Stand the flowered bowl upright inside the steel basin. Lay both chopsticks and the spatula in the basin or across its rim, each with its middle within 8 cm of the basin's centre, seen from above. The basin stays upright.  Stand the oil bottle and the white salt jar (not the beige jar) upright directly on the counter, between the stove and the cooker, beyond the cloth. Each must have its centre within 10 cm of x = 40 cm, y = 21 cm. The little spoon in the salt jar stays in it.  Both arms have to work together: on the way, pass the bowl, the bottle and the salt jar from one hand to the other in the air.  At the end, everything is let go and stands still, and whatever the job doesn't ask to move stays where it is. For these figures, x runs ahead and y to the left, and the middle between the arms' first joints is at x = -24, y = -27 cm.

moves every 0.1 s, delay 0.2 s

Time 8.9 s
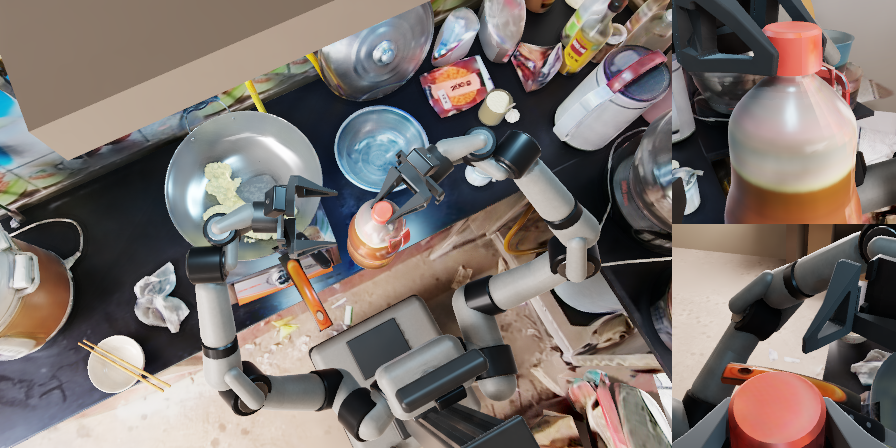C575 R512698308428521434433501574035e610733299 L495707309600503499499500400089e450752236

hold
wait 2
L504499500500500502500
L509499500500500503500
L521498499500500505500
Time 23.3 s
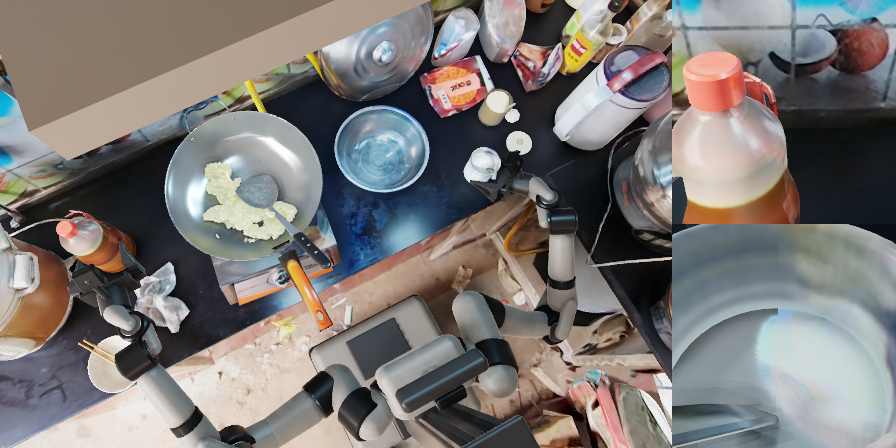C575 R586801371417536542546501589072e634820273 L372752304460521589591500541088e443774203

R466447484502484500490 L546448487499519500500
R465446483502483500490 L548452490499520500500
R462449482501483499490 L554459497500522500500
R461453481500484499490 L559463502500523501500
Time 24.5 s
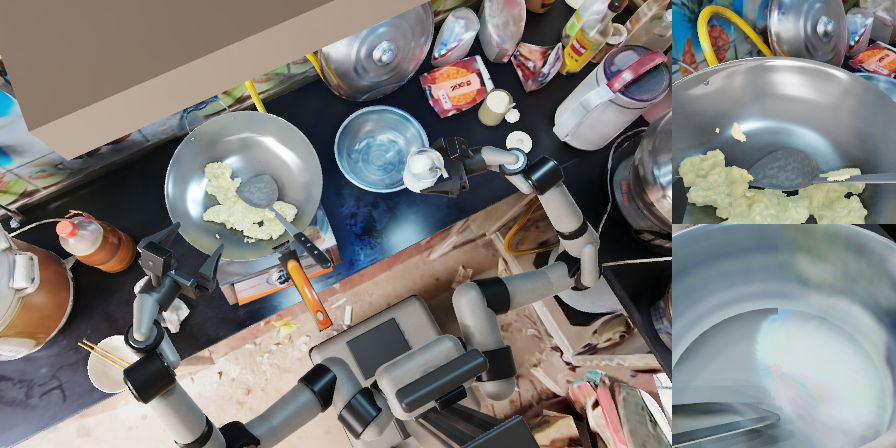C575 R536750346408534484483501599072e633775300 L437712304546525585588500452088e447754208

R453466479502489499490 L562496521500522500500
R452464477503488499490e460418478 L561500522499522500500
R457470480502489498490e457437484 L558502521499521500500
R462476484502491498490 L557501521500521500500
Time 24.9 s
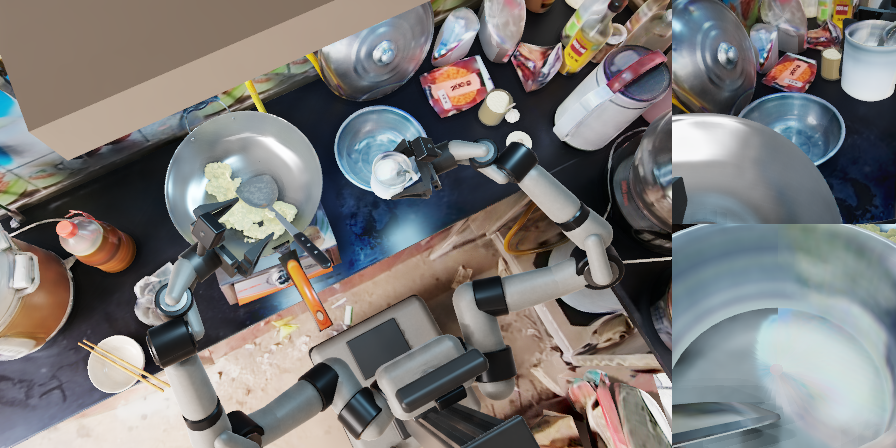C575 R517736337411534469467501594072e626744296 L462708312570525567569501428088e449747214

R472482487501493500490 L544501516500516500500
R480490492500495499490 L533501511499512500500
R490494496500497500490 L519498504500508500500e502501515
R496494498e498508510 L509497500501504500500e500505510
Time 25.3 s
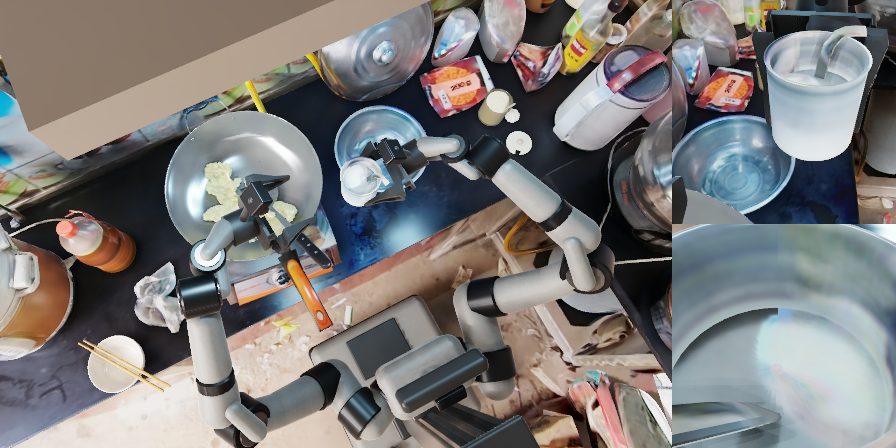C575 R503727330416536460457500590073e612727292 L481710321583526549551500414088e452742222

R500496498e503510510 L502501499
R503498503 L500503500
R503499506
R502498504
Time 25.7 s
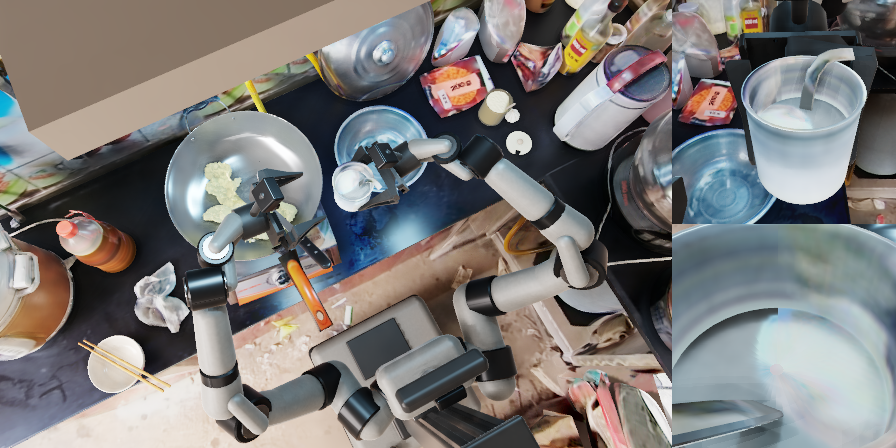C575 R501726328418536456453500588073e610727294 L485708321585525545547502412088e452742226

R501498502
R501498500
hold
hold
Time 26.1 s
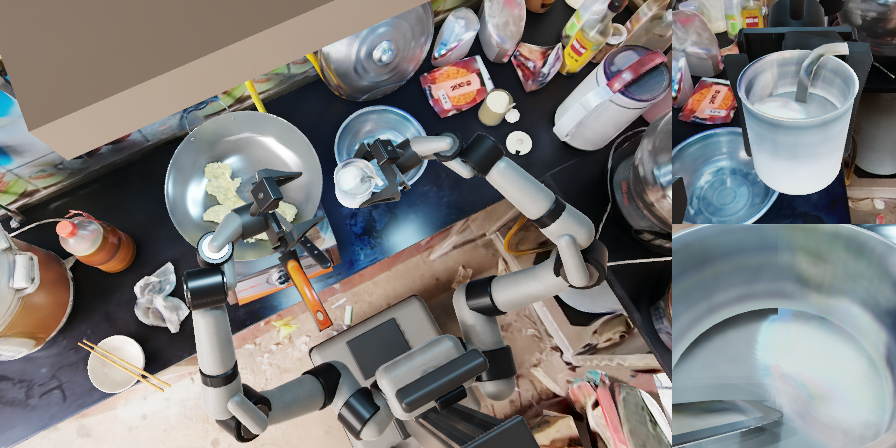C575 R501726329417536457454500589073e610728294 L484708321585525546547501412088e452742226

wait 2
L504502501
L508504503
L517510507
L526514510
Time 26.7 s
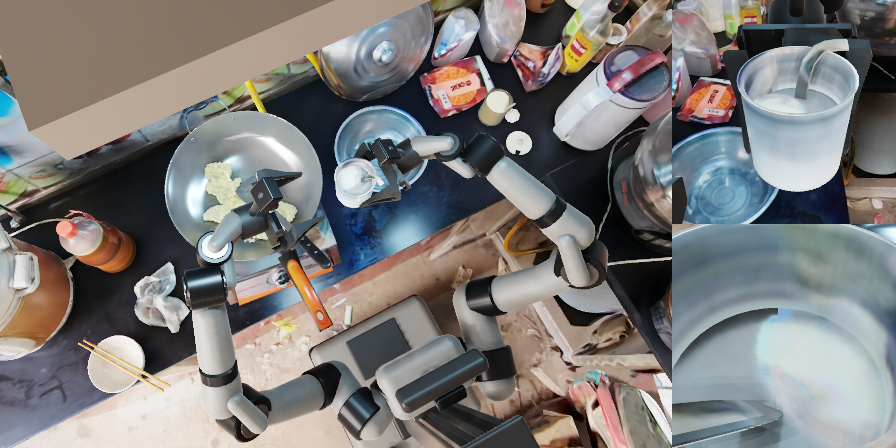C575 R501726329417536458454499589073e610728294 L485709321586525545546501411088e452743226

L531514513
L531511515e501507515
L529507514e502506518
L524505514
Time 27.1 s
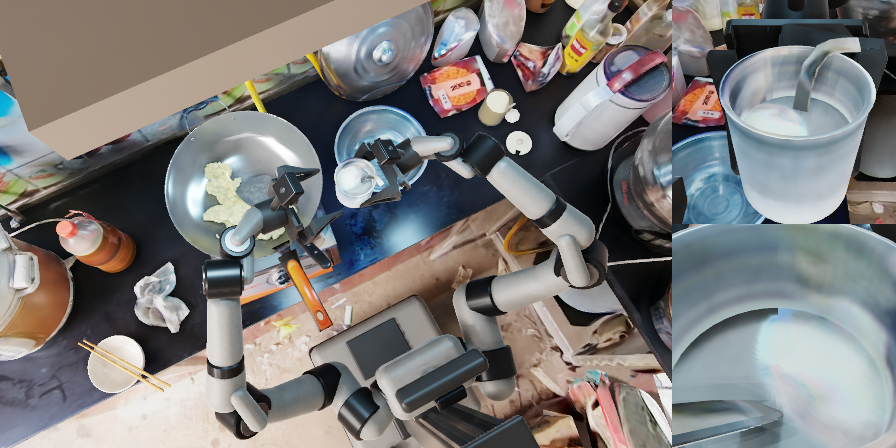C575 R501725329417536458454499589073e610728294 L494714325586525545546501411088e452744227

L514502513
L513500509
L508498505500500499493
L505497503501500500493e501507511
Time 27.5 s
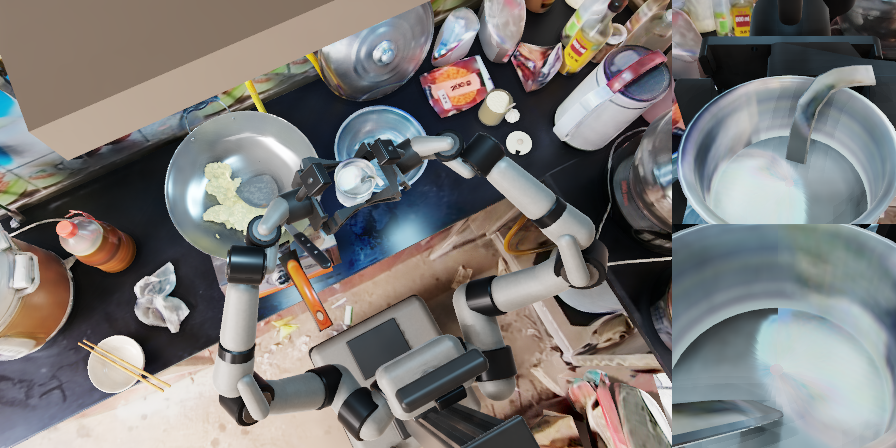C575 R501725329417536458454499589073e610728294 L503716330586526544546500411088e453745233

L502497501501500500460e500508509
L500501503500499499460
L502500501500500499460
L501501501499500500460
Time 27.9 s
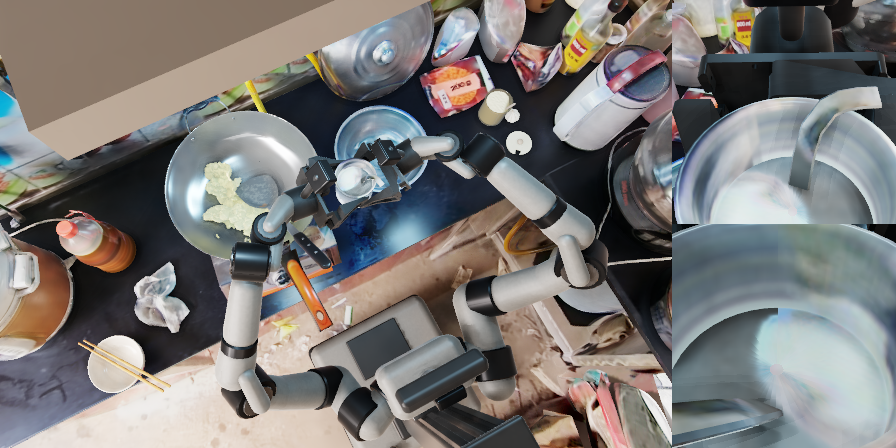C575 R501725329417536457454499589073e610728294 L505714330586526545546502411076e453746235

L501500501500500500460
hold
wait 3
R500500500500500500518
R500500500500500500518
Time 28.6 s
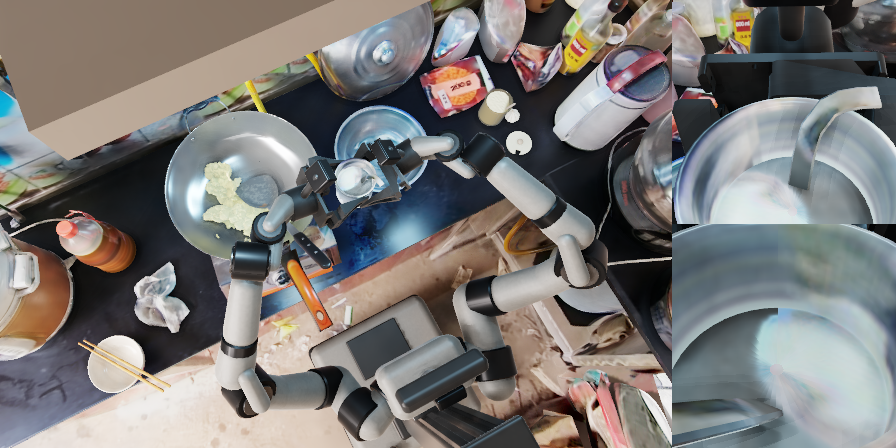C575 R502726329417536457454500589073e610728294 L505715330586526544546501411076e453746236

R500500500500500500516
L497499499
L497499499
L497499499
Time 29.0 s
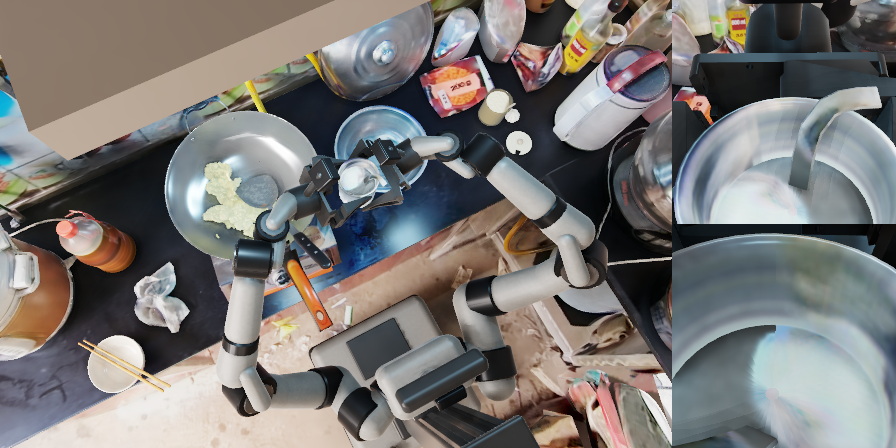C575 R501725329417536457454499589088e610728294 L507715331586526543545500410076e454746236

L497499500
R504500502 L498499500
R507500504 L499500500
R517501509 L491500498500498500490
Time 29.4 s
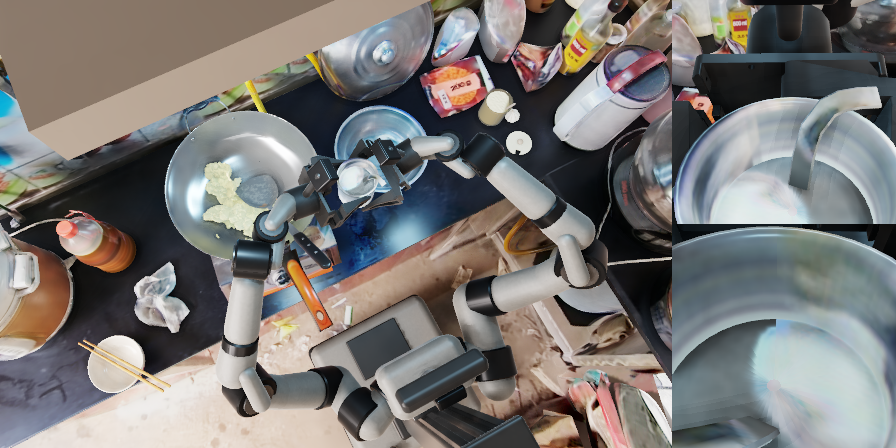C575 R501725329417536457454499589088e610728294 L506715331586526544545501411076e454746236

R525501512e513516508 L484499496500496500490
R526500513e513518509 L469497494500492500490e493512493
R524500511 L459498492500490500490e492514491
R518501502501500497500 L447496490501488498490
